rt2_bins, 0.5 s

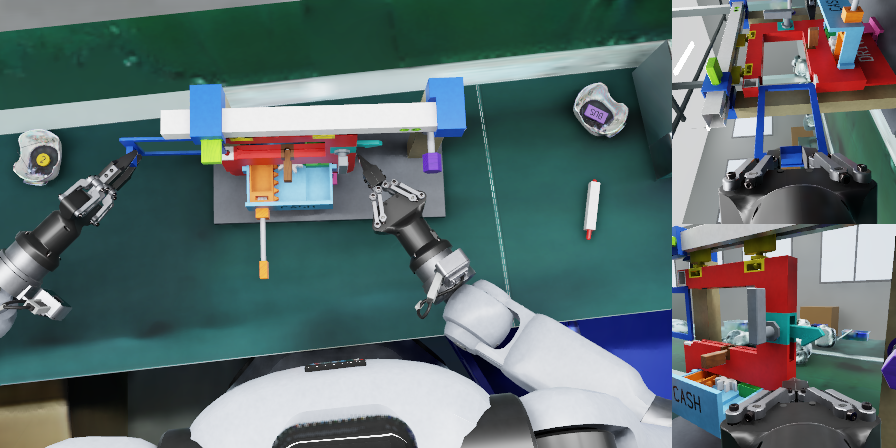R 408 -71 134, 88 46 -8, 46 -89 3, 0. L 425 252 202, 64 -77 0, 1 0 -100, 24. Camera 120 -3 1273, 17 -2 -99, -11 -99 0

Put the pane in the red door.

0 128 128 128 128 128 128 255 128 123 128 128 128 128 255
